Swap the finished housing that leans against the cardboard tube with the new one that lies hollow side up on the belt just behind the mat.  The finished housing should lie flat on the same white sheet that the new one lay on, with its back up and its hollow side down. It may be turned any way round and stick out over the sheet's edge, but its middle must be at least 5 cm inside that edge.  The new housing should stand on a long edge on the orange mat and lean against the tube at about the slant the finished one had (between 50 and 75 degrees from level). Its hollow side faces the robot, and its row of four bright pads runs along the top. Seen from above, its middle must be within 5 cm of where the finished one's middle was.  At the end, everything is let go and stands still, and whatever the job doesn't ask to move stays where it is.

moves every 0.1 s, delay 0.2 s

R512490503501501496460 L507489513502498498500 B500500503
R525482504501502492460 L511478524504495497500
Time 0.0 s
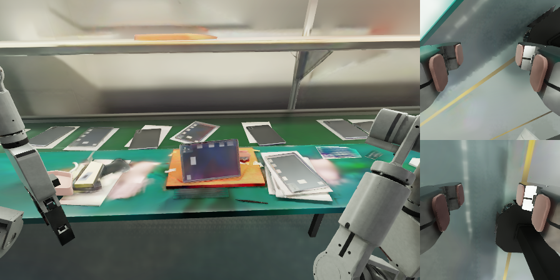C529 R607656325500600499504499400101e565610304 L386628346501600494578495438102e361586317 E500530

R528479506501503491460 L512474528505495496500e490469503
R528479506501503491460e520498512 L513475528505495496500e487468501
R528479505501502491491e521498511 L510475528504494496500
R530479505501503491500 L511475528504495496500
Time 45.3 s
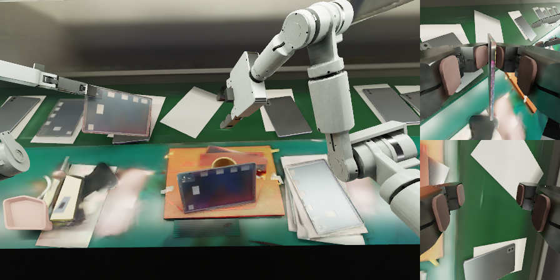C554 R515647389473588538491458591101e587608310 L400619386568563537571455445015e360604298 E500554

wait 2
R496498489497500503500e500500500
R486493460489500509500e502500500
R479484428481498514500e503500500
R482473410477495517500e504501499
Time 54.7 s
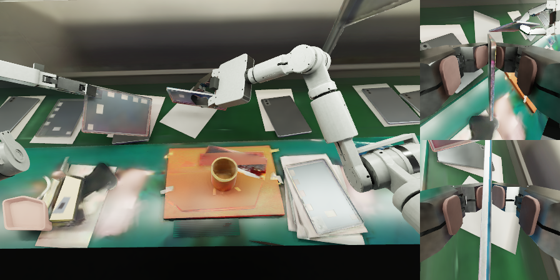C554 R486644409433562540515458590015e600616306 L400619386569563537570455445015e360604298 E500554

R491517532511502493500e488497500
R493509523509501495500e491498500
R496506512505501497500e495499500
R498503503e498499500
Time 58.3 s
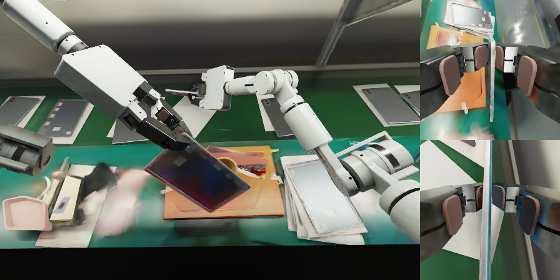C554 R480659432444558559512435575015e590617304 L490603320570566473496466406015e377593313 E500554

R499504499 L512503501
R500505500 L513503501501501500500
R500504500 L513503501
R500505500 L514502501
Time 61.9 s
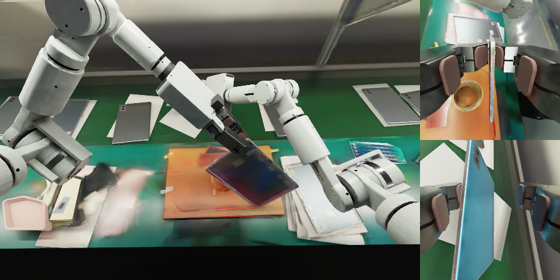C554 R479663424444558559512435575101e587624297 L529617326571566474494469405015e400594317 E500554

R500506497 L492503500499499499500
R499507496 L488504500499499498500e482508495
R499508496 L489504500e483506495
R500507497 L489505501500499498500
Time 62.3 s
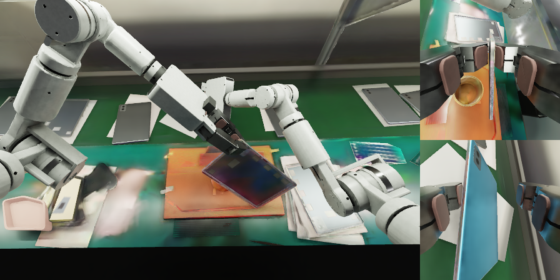C554 R479665423444558559512435575101e588626295 L525619326572564474494469405015e395598315 E500554

R500507497 L488505500
R500507496 L487506499499499498500
R500507496 L487506500
R499507496 L487506500499499498500
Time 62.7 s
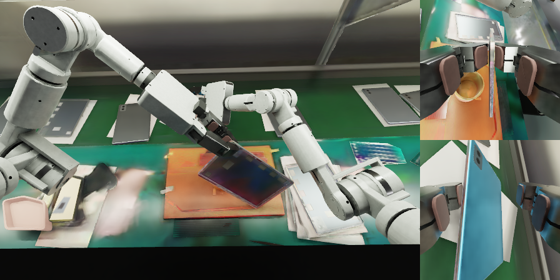C554 R479668421444558559513435575101e588627293 L520621326575562475494469405015e389602312 E500554

R499506495e504501500 L488505499499499497500
R500504497e505500502 L491505500e485504494
R501503497 L491505500500499499500e485502495
R499503494 L489506499500499498500
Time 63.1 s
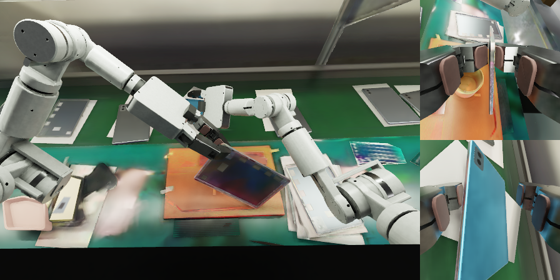C554 R479671419444558559512435575101e589629292 L515623326577559475494468406015e383606308 E500554

R499503494 L488507499
R499503495 L490506500499499499500
R499502495 L491505499499499498500
R499501494 L489507499500499498500
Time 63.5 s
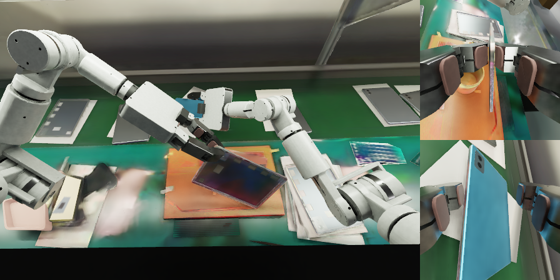C554 R478672417444558559512435575101e590630290 L510626326578557476495468406015e377609305 E500554

R499500493 L488508499500499498500e483506489
R500500494 L491506498e485502492
R499501494e504500501 L490507499499500498500
R499500494e504500501 L489508499
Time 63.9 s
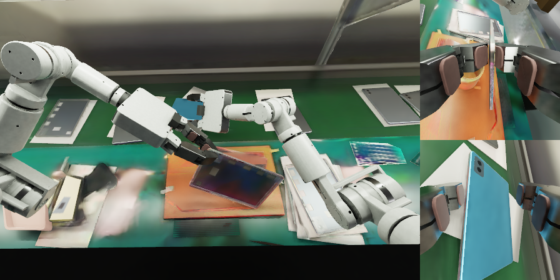C554 R478672415444558559512435575101e590631289 L506628325580555477495467406015e372612300 E500554

R500500494 L489509498499499498500
R499500495 L492507498
R499501494 L491507498500499499500
R499500493 L490508498500499498500e484504487
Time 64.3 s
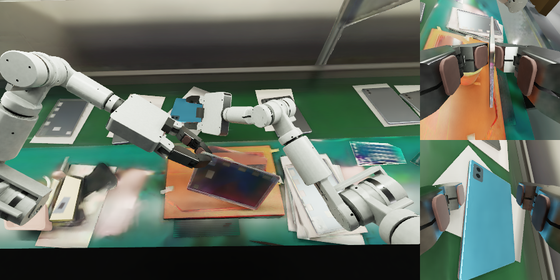C554 R477672412444558559512435575101e591632288 L502632325582552476494467406015e368615296 E500554

R499500492 L490510498499499498500e483503487
R500500495 L492508499
R501495496 L494505499500499499500
R503489495 L495504498
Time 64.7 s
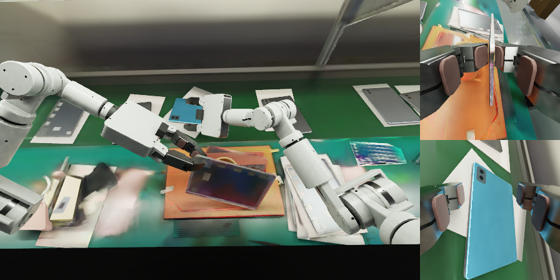C554 R477672410444558559512435575101e592633287 L498635324584550477494467406015e363617291 E500554

R503487495 L495505498499500499500
R503487495 L495505499
R504487495 L495505499500499499500
R503490496 L496504499e489499493
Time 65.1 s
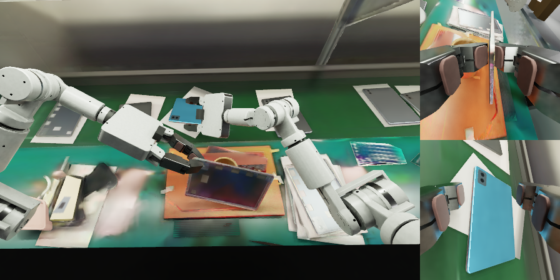C554 R478668407444558559512435575101e592634286 L496637323585548478494466406015e361618288 E500554

R503490496 L496504499500500499500e489497495
R503488495 L495505499
R503487495 L496504499499499499500
R503487495 L496504498
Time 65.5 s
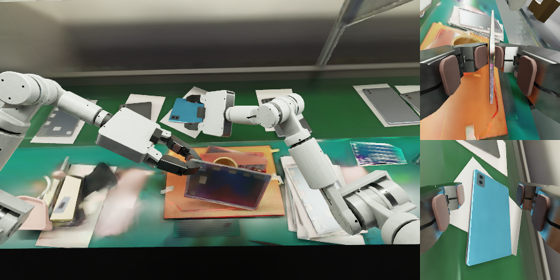C554 R479664405444558559512435575101e593634286 L494639323585547478494467406015e358618285 E500554

R503488496e504497505 L496505499
R503489497e504497505 L496504499500500499500
R503490497 L497503499e491497496
R502491496 L498503499e491495497
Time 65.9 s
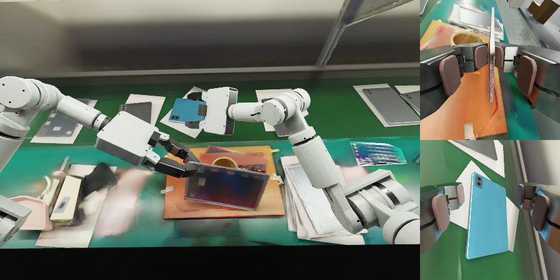C554 R481659403444558559512435575101e594633287 L492641322586546478495466406015e356619283 E500554

R502492497 L497503499
R502493498 L498502500
R502493498 L499501500500499499500
R502493498 L498501499
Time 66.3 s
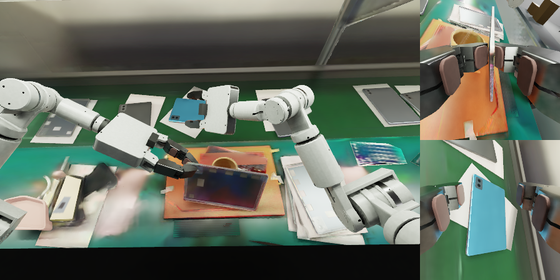C554 R481656401444558559512435575101e595633288 L491642322586545479495466406015e354619282 E500554

R502494498 L498502499
R502495498 L499501500e494494501
R501496499 L499501499e493493501
R501496499 L498502499
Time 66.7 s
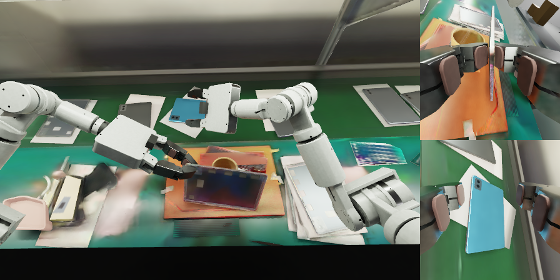C554 R482653400444558559512435575101e595633288 L491643322587544479495466406015e353619280 E500554

R501496499
R501496499 L499501500
R501497499
R501498499
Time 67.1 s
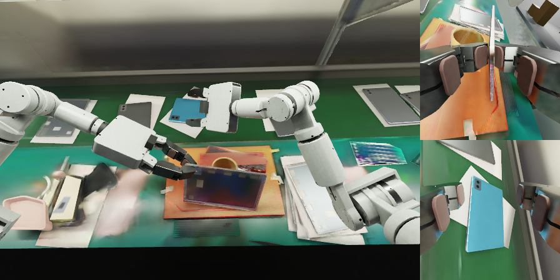C554 R482652399444558559512435575101e595632289 L490643322587545479495466406015e351618280 E500554

R501498499 L500500499e493494500
R500498500 L499501499500500499500e492493500
L497503499
L498502500
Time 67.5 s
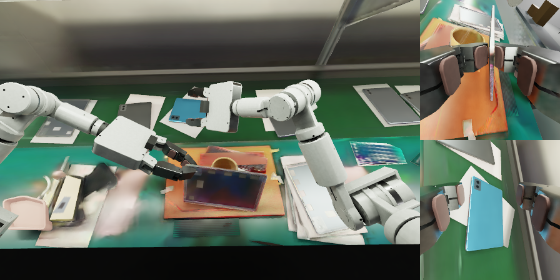C554 R483651399444558559512435575101e595632289 L490643321587544479495466406015e350617280 E500554

L499501499
L499501500
L499501500
L499501500500500499500e492493499
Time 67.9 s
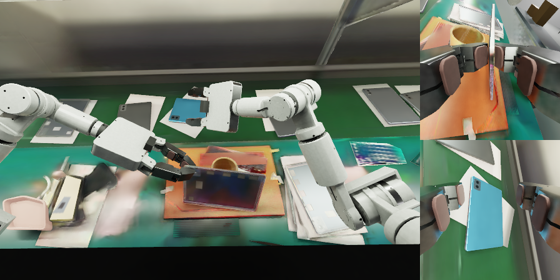C554 R483651399444558559512435575101e595632289 L490644321587544479495466406015e349616280 E500554

L499501500e491492499
L498503499
hold
hold
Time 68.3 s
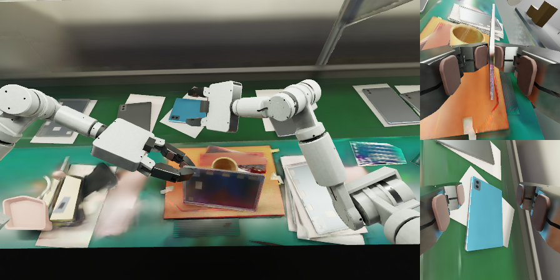C554 R483651399444558559512435575101e595632289 L489645321588543479494466406015e347615279 E500554

hold
hold
hold
hold
hold
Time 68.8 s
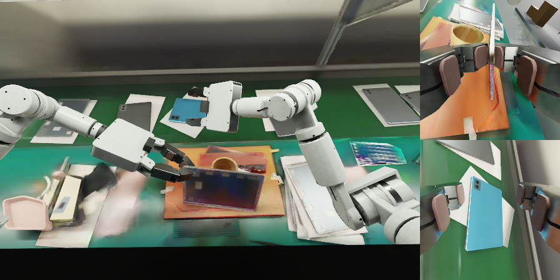C554 R483651399444558559512435575101e595632289 L489645321588543479495466406015e347615279 E500554

L500500500499499500512
L500500501499499500512
L500500500500500500516
L500500500500500500515
hold
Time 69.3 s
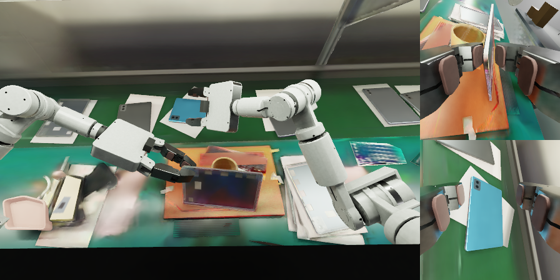C554 R483651399444558559512435575101e595632289 L489645321588543480495465406032e347615279 E500554

hold
hold
hold
hold
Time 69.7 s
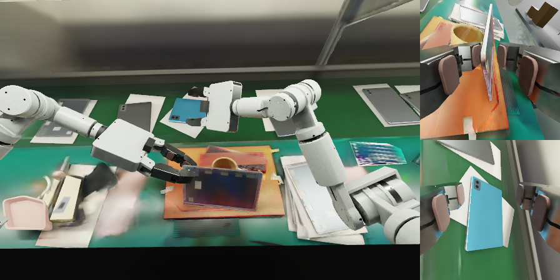C554 R483651399444558559512435575101e595632289 L489645321588543480495465406038e347615279 E500554

hold
hold
hold
hold
